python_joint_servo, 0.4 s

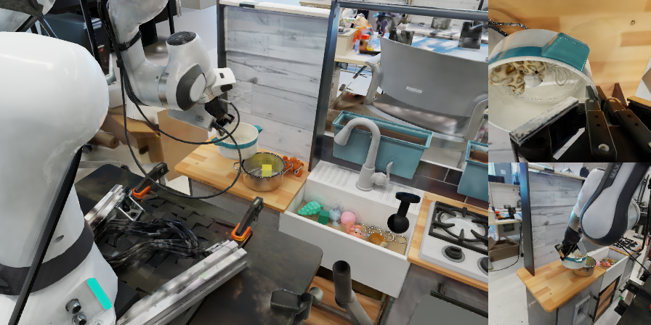R joints 27 46 -9 -120 13 189 9, 617 156 117, 40 -1 -92, 1 100 0, 6. Camera -134 -390 663, 69 43 -58, 52 -85 -1
arm.servo_j([0.474, 0.809, -0.163, -2.103, 0.235, 3.300, 0.151])
arm.gripper.move(0.006)

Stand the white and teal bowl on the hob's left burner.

arm.servo_j([0.306, 0.745, -0.098, -2.187, 0.166, 3.330, 0.087])
arm.gripper.move(0.000)
